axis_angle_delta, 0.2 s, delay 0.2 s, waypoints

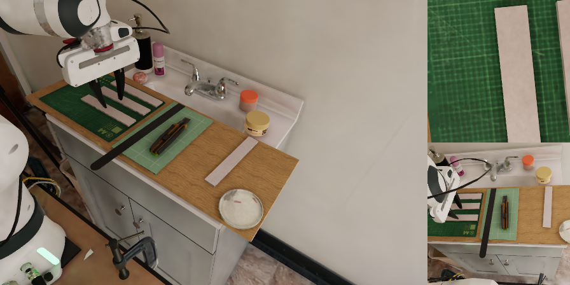R 370 129 68, 1 -1 -100, 99 -14 1, 46. Camera -36 -420 533, 63 34 -70, 53 -85 7

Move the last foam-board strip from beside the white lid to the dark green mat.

position: 1.4 -14.6 0.6; rotation: 0.03 0.00 -1.00 33.5; gripper: 4.6
